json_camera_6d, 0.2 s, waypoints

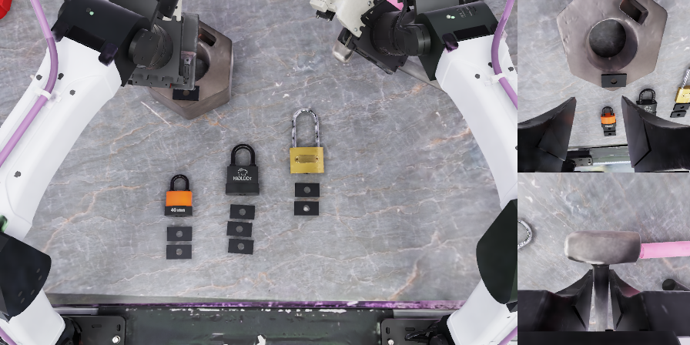R 176 -197 787, -34 -22 91, 45 -89 -5, 22. L -141 -143 742, 2 -16 99, 100 9 0, 59. Camera 851, 0 -15 -99
{"right": {"position": [0.176, -0.197, 0.787], "rotation": [-0.826, -0.395, -0.403, 0.450, -0.892, -0.048], "gripper": 0.022}, "left": {"position": [-0.141, -0.143, 0.742], "rotation": [0.087, -0.983, -0.164, 0.996, 0.089, -0.005], "gripper": 0.059}}

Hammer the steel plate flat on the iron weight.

{"right": {"position": [0.186, -0.154, 0.836], "rotation": [-0.805, -0.487, -0.339, 0.445, -0.873, 0.199], "gripper": 0.000}, "left": {"position": [-0.121, -0.141, 0.757], "rotation": [0.050, -0.984, -0.174, 0.999, 0.051, -0.001], "gripper": 0.060}}
